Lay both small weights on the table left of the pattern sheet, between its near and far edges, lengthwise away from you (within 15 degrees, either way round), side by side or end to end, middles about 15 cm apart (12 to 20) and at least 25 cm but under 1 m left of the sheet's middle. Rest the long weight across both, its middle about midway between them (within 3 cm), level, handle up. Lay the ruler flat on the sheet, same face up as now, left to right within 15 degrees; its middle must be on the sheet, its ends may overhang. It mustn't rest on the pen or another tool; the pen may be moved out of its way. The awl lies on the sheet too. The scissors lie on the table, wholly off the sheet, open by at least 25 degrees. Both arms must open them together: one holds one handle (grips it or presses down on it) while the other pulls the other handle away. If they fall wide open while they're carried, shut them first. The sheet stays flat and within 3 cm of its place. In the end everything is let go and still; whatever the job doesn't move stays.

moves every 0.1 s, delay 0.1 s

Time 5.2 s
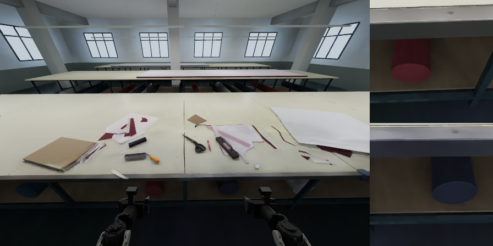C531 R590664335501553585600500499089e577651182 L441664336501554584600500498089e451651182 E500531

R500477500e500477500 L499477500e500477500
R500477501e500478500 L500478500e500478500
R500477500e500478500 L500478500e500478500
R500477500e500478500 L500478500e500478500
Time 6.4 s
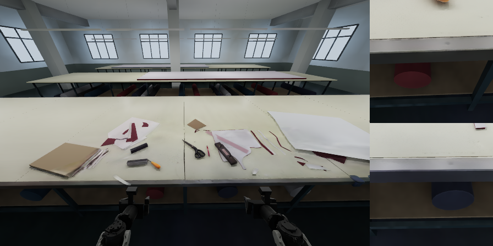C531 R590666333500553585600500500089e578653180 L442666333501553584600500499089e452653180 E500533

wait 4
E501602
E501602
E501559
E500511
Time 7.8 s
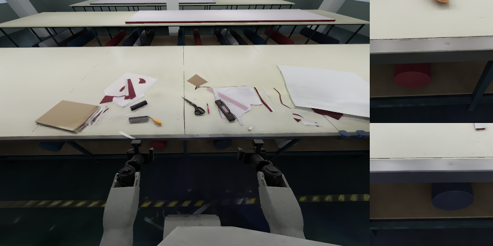C551 R588660333500553585600500500089e576647180 L439660333501554584600500499089e450647180 E500551

B519500500
B520500500
B520500500
B520500500
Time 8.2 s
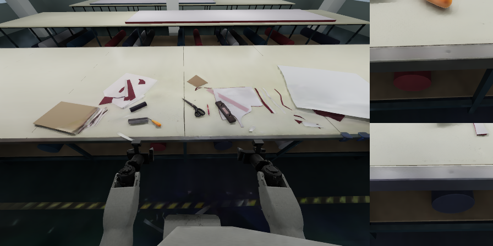C551 R586659330500553585600500500089e575646177 L438659330501554584600500499089e450646177 E500551

B520500500
B519500500
B519500500
B519500500
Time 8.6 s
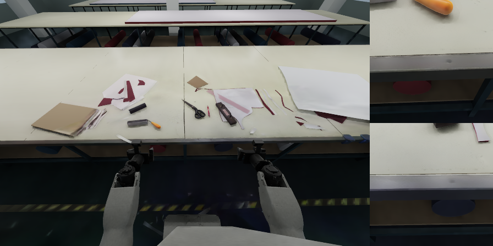C551 R591660332499553585600500501089e581647179 L443660330500554584600500500089e455647177 E500551

B519500500
B520500500
B520500500
B520500500
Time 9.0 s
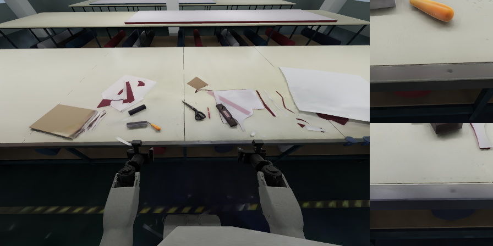C551 R588659331501553585600500499089e575646178 L440659332502554584600500498089e450646179 E500551

B520500500
B519500500
B519499500
B519499500
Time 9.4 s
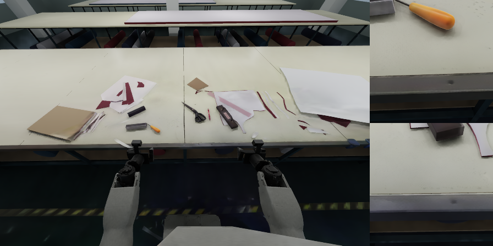C551 R588661332500553585600500500089e577648179 L440661332501554584600500499089e451648179 E500551

B519499500
B520499500
B520499500
B520499500
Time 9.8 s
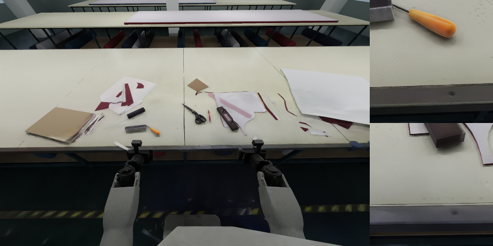C551 R589663332500553585600500500089e577650179 L441663332501554584600500499089e452650179 E500551

B520499500
B520499500
B519499500
B519499500
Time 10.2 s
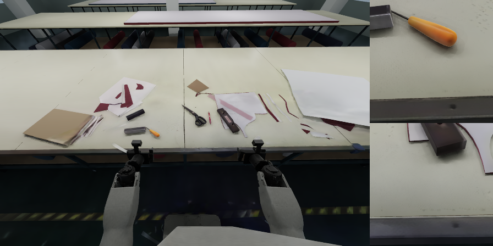C550 R587658335500553585600500500089e575645182 L439658335501554584600500498089e449645182 E500551

B519499500
B519499500
B520499500
B520499500
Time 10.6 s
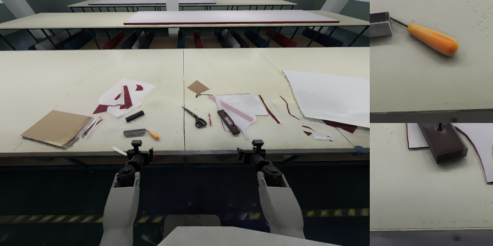C551 R589657334501553585600500499089e575645181 L440658335502554584600500498089e450644182 E500551

B520499500
B520499500
B519499500
B519499500
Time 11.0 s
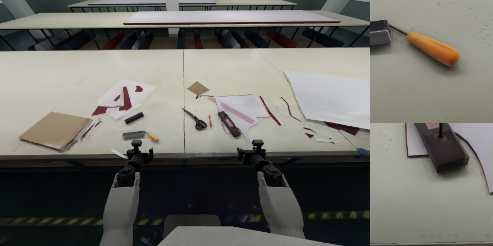C551 R590660333500553585600500500089e578648180 L441661332501554584600500499089e453647179 E500551

B519499500
B520499500
B520499500
B520499500
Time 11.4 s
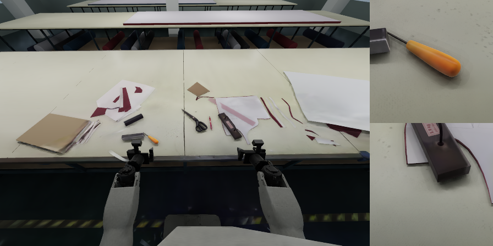C551 R588664332498553585600500502089e579651178 L440664328499554584600500501089e454651175 E500551

B520499500
B519499500
B519499500
B519499500
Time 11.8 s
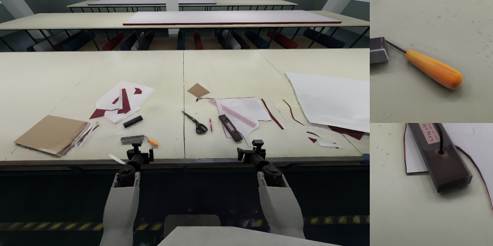C552 R587663330500553585600500500089e575650177 L439663330501554584600500499089e450650177 E500551

B519498500
B520498500
B520498500
B520499500
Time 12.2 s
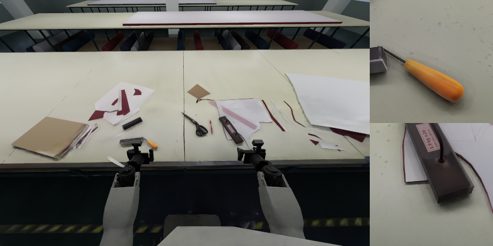C551 R589659332500553585600500500089e577646179 L441659332501554584600500499089e452646179 E500551

B520499500
B520499500
B519499500
B519499500
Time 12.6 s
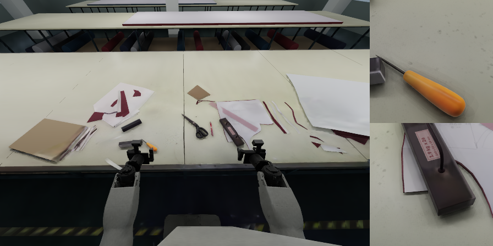C551 R589665330500553585600500500089e578653177 L441666329501554584600500499089e452652176 E500551

B519499500
B520499500
B520499500
B520499500
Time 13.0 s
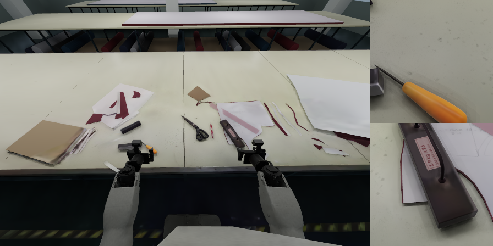C551 R588662331500553585600500500089e577649178 L440662331501554584600500499089e451649177 E500551

B520499500
B519499500
B519499500
B519499500
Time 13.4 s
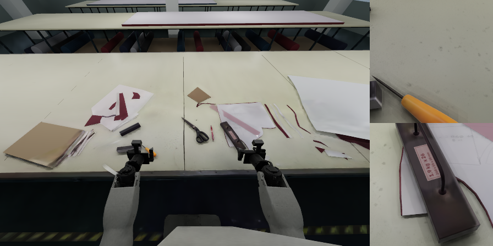C551 R586660333500553585600500500089e574647179 L437660332501554584600500499089e448647179 E500551

B519499500
B520499500
B520498500
B520498500
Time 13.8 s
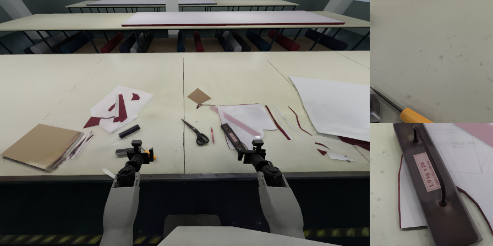C551 R590661331499553585600500501089e580648178 L442661329500554584600500500089e454648176 E500551

B520498500
B520499500
B519499500
B519499500
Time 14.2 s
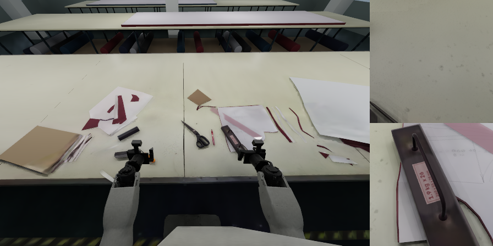C551 R589660331499553585600500501089e578647178 L440660330500554584600500500089e453647177 E500551

B519499500
B520499500
B520499500
B520499500
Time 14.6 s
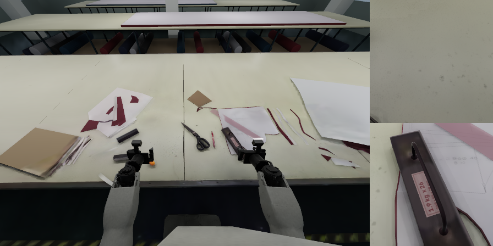C551 R589660331500553585600500500089e577647178 L441660331501554584600500499089e451647178 E500551

B520499500
B519499500
B519499500
B519499500
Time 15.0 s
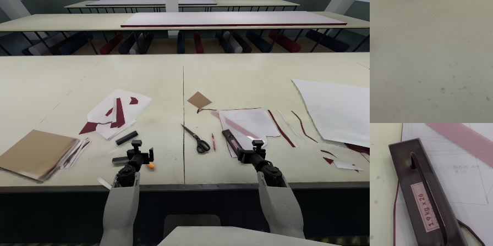C551 R589664328500553585600500501089e578651175 L441664327500554584600500499089e453651174 E500551

B519499500
B520499500
B520499500
B520498500
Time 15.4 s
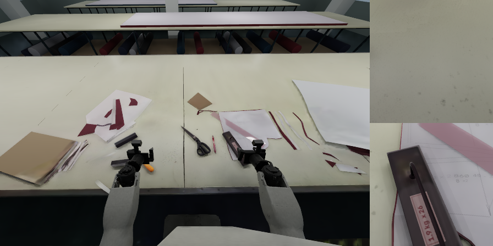C551 R587660333499553585600500501089e577647180 L439660331500554584600500500089e452647178 E500551

B520498500
B519498500
B519499500
B514499500
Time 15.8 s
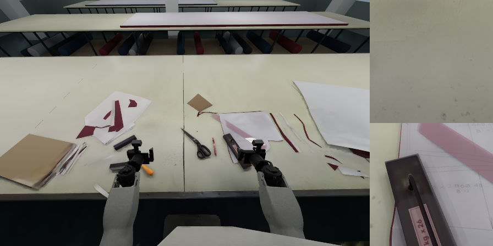C552 R588662333499553585600500501089e578649179 L440662331500554584600500500089e452649178 E500551

B510499500
B505499500
hold
hold
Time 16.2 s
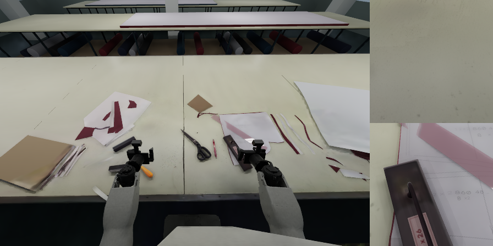C552 R586660330500553585600500500089e574647177 L437660330501554584600500499089e448647177 E500551

hold
R494498499499497500500 L496499499499503500500
R487498498498494500500 L493500497498507500500
R475498496495488499500 L485500494497514501500
R467497494494484499500 L477502491495518502500
